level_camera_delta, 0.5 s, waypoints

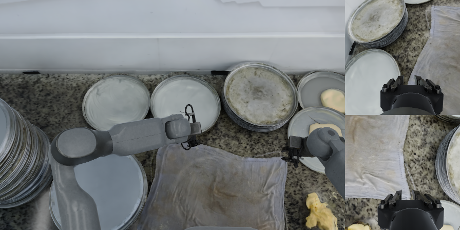R 473 1151 406, -7 98 19, 14 -18 97, 31. L 112 1118 474, 38 88 28, 14 25 -96, 32. Camera 1268, 0 89 46, 100 0 0

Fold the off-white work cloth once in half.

R498566519499500500499 L523597520491526529498
